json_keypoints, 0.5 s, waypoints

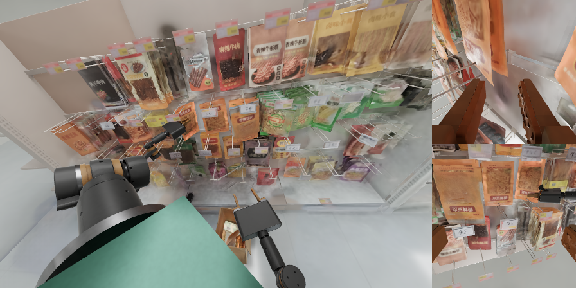R 378 270 799, 46 89 5, -89 46 -1, 72. L 493 814 919, 99 -6 11, 6 100 1, 20. Base. Head 49 43. Camera 126 39 1356, 45 64 -62, 73 -66 -16
{"right": {"points": [323.5, 163.2, 793.5, 419.0, 249.0, 799.5, 337.3, 290.9, 798.9]}, "left": {"points": [373.7, 821.4, 906.5, 494.0, 834.1, 919.5, 491.6, 794.2, 919.1]}, "base": [0.0, 0.0, 0.000], "head": [0.851, 0.751]}

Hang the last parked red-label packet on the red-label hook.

{"right": {"points": [323.2, 163.9, 793.4, 418.5, 249.8, 799.5, 336.7, 291.5, 798.9]}, "left": {"points": [296.2, 855.2, 883.6, 409.8, 897.4, 894.5, 417.3, 858.0, 894.4]}, "base": [0.0, 0.0, 0.006], "head": [0.849, 0.752]}
